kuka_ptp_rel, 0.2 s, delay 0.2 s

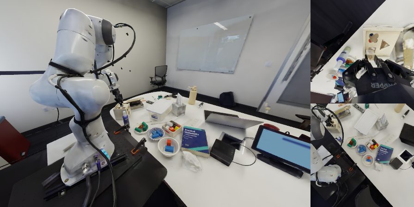R joints 39 32 15 -118 -35 137 128, 357 431 192, 14 -21 -97, 74 67 -4, 29. Camera -24 -436 631, 64 62 -45, 69 -73 -2

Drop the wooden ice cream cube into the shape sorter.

PTP_REL {A1 0.04, A2 0.26, A3 -0.06, A4 0.08, A5 -0.05, A6 0.13, A7 -0.01}
GRIP(0.2)
